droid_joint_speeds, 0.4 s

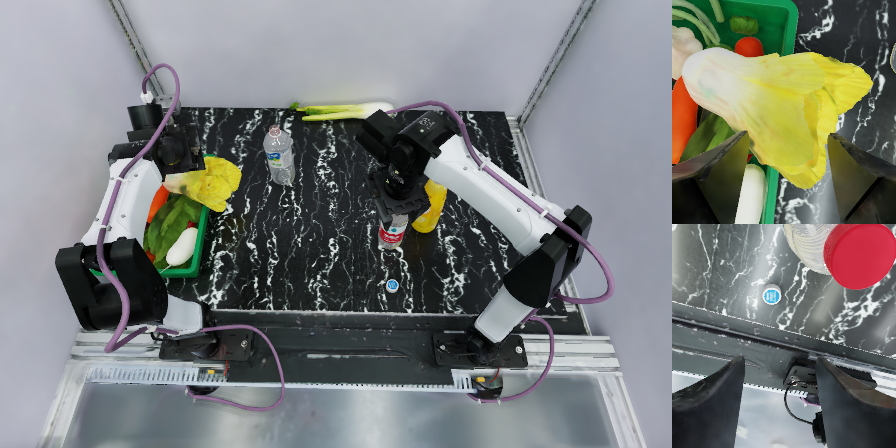R joints 44 94 99 -85 7 24, 212 -109 230, 22 2 -98, 34 -94 5, 49. L joints 10 79 67 -31 2 0, 372 367 213, 74 9 -67, 15 -99 3, 53. Camera -198 8 884, 52 1 -85, 2 -100 0

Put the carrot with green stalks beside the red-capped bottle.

[-0.13, 0.12, 0.32, -0.14, 0.03, 0.20, 0.44, 0.36, 0.30, 0.31, -0.35, 0.18, 0.27, 0.41]
